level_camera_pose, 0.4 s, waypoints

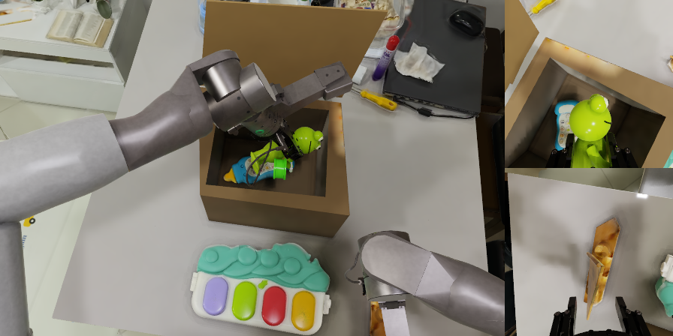R 253 790 97, 31 95 1, -95 31 -2, 49. L 77 707 358, 38 91 16, 38 1 -93, 39. Camera 927, 0 92 40, 100 0 0
R563698274531595501405531498049 L519677339538591516538501407039

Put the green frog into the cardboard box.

R565703273531595501405531497045 L519698339538591516538501408000
